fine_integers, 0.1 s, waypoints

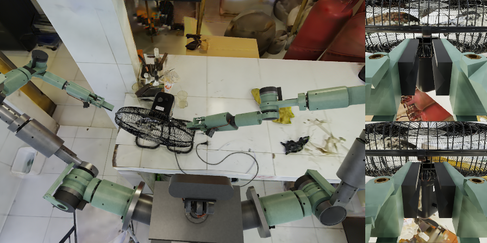R 301 22 426, 16 76 -63, -1 64 77, 13. L 399 413 387, -20 -86 -47, 28 41 -87, 12. Camera -114 37 1235, 47 3 -88, 6 -100 0
30058,2195,42554,878,27068,12725,1292,39933,41295,38694,-5437,-26153,16067,1222

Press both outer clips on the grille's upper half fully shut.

30290,2507,41950,908,26899,12954,0,39780,40923,38404,-5485,-26239,15902,0
